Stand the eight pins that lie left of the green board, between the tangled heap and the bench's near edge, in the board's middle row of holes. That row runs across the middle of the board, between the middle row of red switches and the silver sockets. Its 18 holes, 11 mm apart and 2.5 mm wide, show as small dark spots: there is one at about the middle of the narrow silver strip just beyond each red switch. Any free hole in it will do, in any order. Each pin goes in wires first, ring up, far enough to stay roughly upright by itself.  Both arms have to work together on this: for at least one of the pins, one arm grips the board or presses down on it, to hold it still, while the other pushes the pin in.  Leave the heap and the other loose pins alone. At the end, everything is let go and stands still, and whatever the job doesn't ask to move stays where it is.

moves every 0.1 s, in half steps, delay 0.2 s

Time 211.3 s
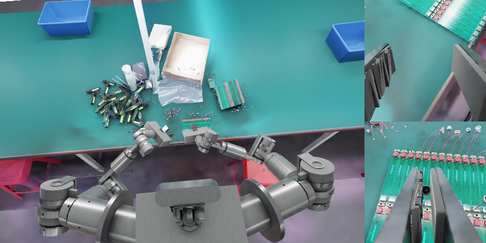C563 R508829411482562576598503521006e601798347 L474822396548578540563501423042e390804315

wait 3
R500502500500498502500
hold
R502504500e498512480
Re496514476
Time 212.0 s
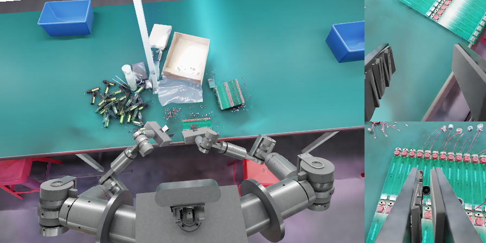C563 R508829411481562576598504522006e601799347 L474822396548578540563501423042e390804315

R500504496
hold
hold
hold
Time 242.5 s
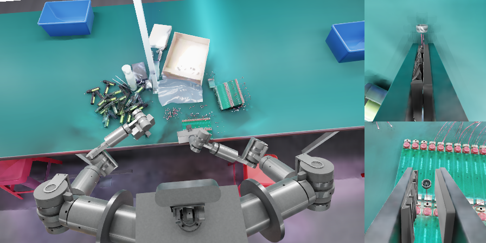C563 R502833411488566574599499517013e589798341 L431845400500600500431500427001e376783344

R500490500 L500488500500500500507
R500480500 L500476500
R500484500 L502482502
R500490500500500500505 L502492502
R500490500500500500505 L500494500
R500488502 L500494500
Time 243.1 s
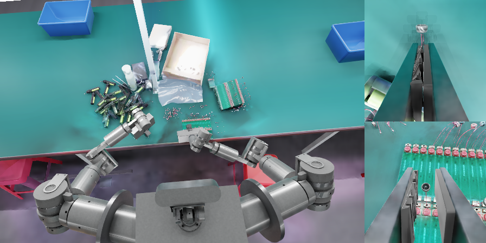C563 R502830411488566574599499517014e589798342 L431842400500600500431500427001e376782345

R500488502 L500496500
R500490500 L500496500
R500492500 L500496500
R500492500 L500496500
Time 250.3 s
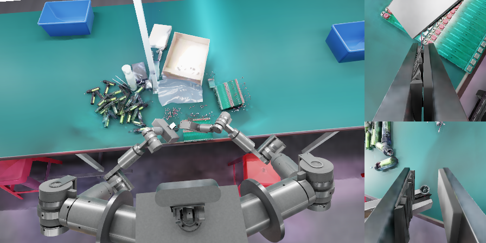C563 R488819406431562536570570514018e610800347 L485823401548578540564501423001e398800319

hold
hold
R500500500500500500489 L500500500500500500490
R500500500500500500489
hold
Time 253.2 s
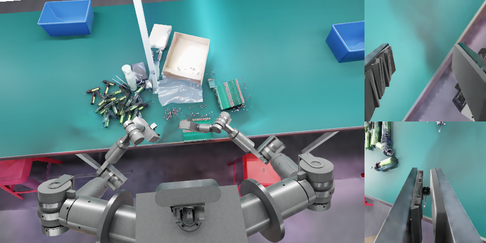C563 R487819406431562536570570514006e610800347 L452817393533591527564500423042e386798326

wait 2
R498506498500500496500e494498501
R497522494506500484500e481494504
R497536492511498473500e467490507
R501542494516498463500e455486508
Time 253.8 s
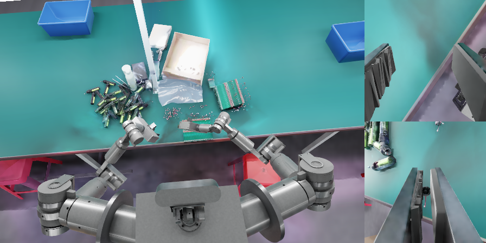C563 R487820405433564537573567515006e608799348 L452816393533591527564500423042e386798326

R506540501522502458500e447480511
R513526509527504454500e441476510
R520508518531506453500e439474510
R522486524532510457500e441472508
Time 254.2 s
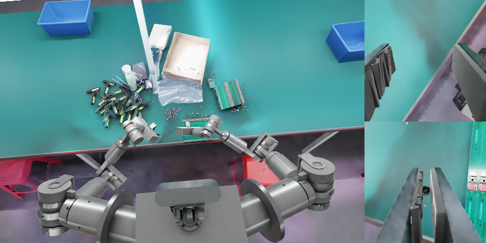C563 R489829406454575547589540522006e599796349 L452816393533591527564500423042e386798326

R524468526532512465500e445472507
R520460524531512473500e455476506
R516462520524510480500e466480503
R507472511515506487500e478488502
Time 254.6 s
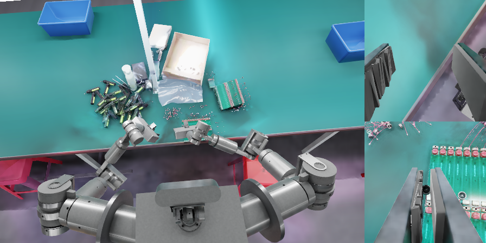C563 R495826411482571568598506519006e587790351 L452816393533591527564500423042e386798326

R502488504506502497500e492496501
hold
hold
hold
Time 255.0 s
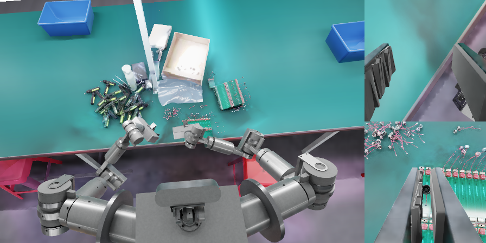C563 R497821413490565575599497516006e583788351 L452816393533591527564500423042e386798326

hold
R501516494e503506494
R502546482498500502500e510518483
R504552480e512522481
R503526490e505512488
R502506498
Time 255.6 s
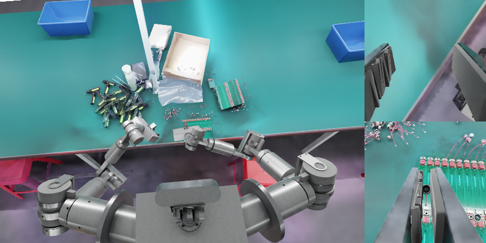C563 R497827411489566574599498516006e584790350 L452816393533591527564500423042e386798326

hold
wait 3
R500502500500498500500
Re498516478
R500502500e495518471
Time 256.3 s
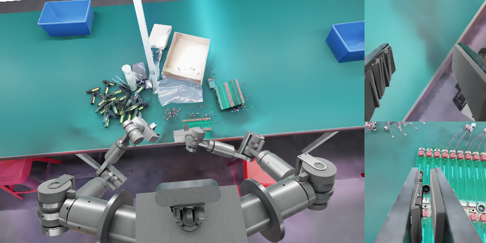C563 R497829410489566574599498516006e585791348 L452816393533591527564500423042e386798326

R498506496
hold
hold
Re498510484
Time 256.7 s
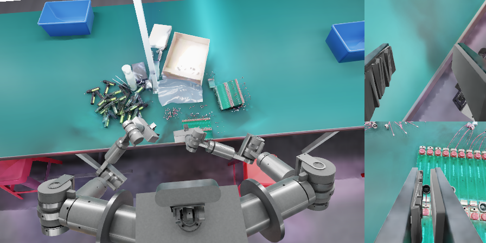C563 R497829410489566574599498516006e585793345 L452816393533591527564500423042e386798326

Re497508486
hold
hold
hold
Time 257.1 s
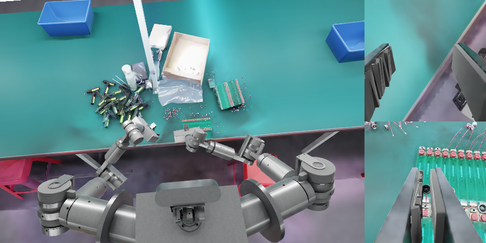C563 R497829410489566574599498516006e585794344 L452816393533591527564500423042e386798326

hold
hold
hold
hold
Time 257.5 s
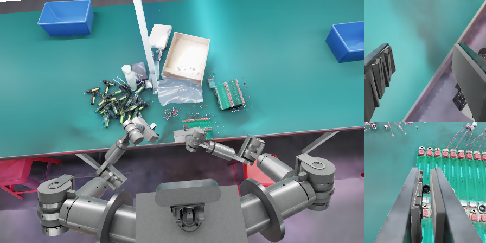C563 R497829410489566574599498516006e584794344 L452816393533591527564500423042e386798326

R498500500
R498500500500500498500
R500502500
Re499508486
R500502500e500510484
R498504498
R500502500
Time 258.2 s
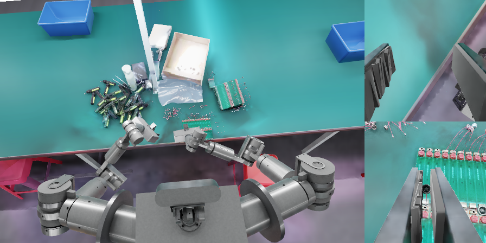C563 R497830411489566574599498516006e584795343 L452816393533591527564500423042e386798326

R500504500
hold
hold
R500502500
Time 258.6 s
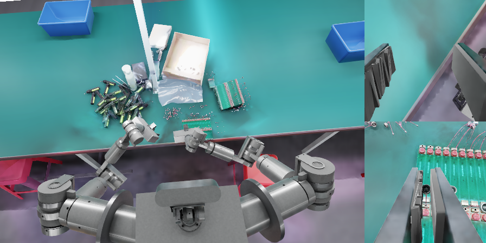C563 R497830410489566574599498516006e584795342 L452816393533591527564500423042e386798326

R500504500
hold
R500504500
R500506500e501508488
R500506500e501508488
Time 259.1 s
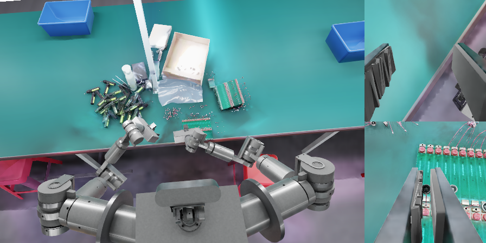C563 R497831410489566574599498516006e584795341 L452816393533591527564500423042e386798326

R500506500
R500504500
hold
hold
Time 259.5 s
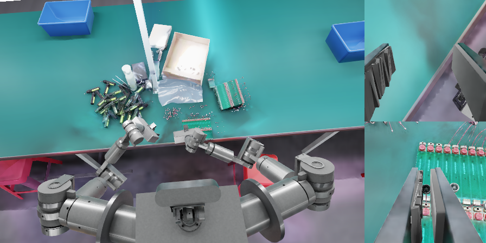C563 R497832410489566574599498516006e583796340 L452816393533591527564500423042e386798326

hold
hold
R500504500
R500506500
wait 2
R500500500500498500514
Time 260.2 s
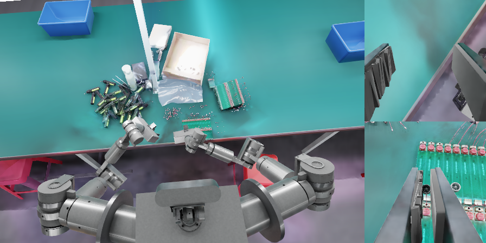C563 R497832411489566574599498516006e583796340 L452816393533591527564500423042e386798326

R500500500500498500506
hold
hold
R500490500
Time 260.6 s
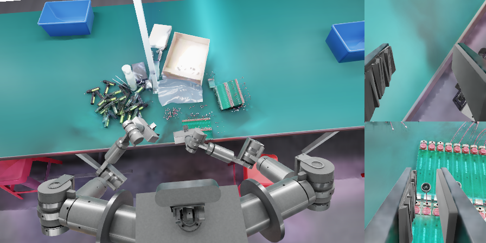C563 R497832410489566574599498517014e584796340 L452816393533591527564500423042e386798326

R500480500
R500474500500500500505
R500472500500500500505
R498484502
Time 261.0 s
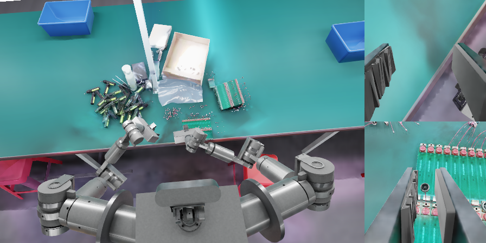C563 R497830410489566574599497517014e583796340 L452816393533591527564500423042e386798326

R498496502
hold
hold
R508494497496502502500e505498509
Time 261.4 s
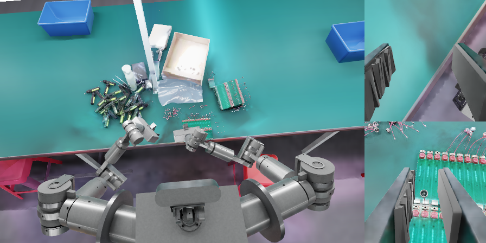C563 R497827410489566574599497517017e583795341 L452816393533591527564500423042e386798326

R531480487486506503500e517490530
R559462474476510504500e529478553
R576450461470512501500e538470566
R583446454472508497500e540466564
R577450457478504496500e537470554
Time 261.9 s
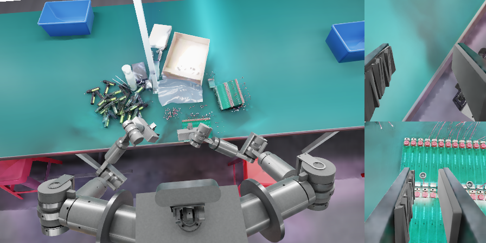C563 R506822405492576564599501512017e587792348 L452816393533591527564500423042e386798326

R551468473486502497500e525480535
R519486492e511492513
R504498500
hold
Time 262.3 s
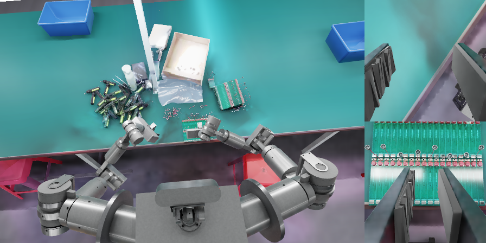C563 R519814397496585553600500509018e593787358 L452816393533591527564500423042e386798326

hold
hold
hold
hold
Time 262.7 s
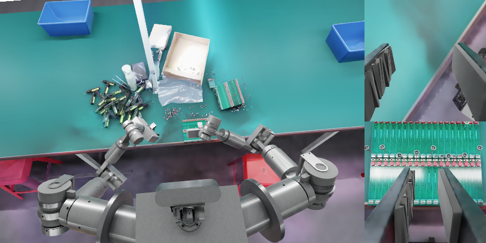C563 R519814397496585553600500509018e593787358 L452816393533591527564500423042e386798326

hold
hold
hold
hold
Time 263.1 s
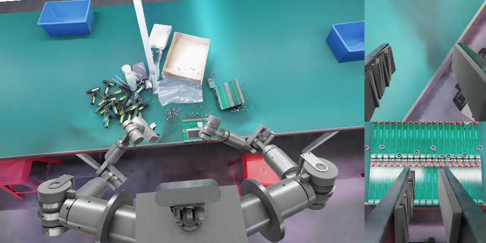C563 R519814397496585553600500509018e593787358 L452816393533591527564500423042e386798326

hold
hold
hold
hold
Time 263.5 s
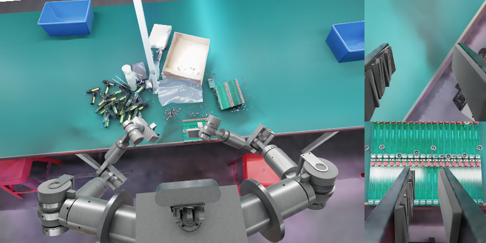C563 R519814397496585553600500509018e593787358 L452816393533591527564500423042e386798326

done
